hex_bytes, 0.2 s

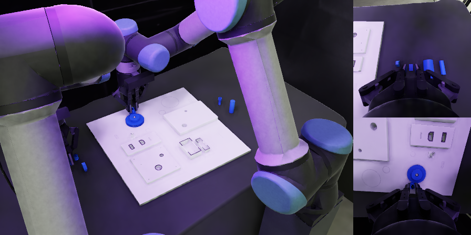R -150 793 980, 0 100 0, -81 0 -59, 14. L -319 792 732, 25 88 -40, -85 0 -53, 24. Camera 835, 0 65 76, 100 0 0

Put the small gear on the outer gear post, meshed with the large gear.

8007FF816800800800FFF800800800800800800B70
